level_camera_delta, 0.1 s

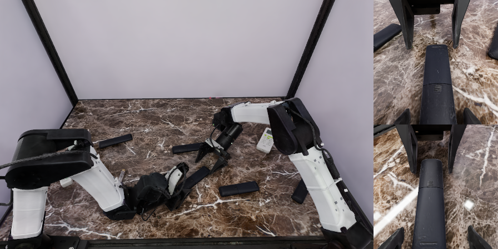R 63 637 463, -63 57 -53, -65 -2 76, 67. L -14 649 388, 66 47 59, 65 3 -76, 57. Camera 663, 0 68 74, 100 1 0

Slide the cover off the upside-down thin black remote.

R499512496496499499501 L503495501500500498501
